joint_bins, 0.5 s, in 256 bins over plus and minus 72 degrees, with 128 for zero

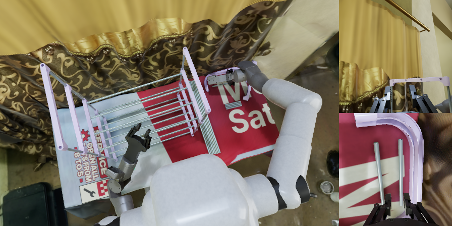R joints 70 40 -124 -54 26 11 23, 514 -386 52, 33 -5 -94, 94 -3 33, 21. L joints 41 3 -1 -120 -39 -32 -60, 272 96 462, 55 -55 63, -74 -67 7, 31. Camera 121 44 1231, 23 -6 -97, -25 -97 0

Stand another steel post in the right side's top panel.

129 122 126 138 129 126 144 70 128 128 128 128 128 128 128 108
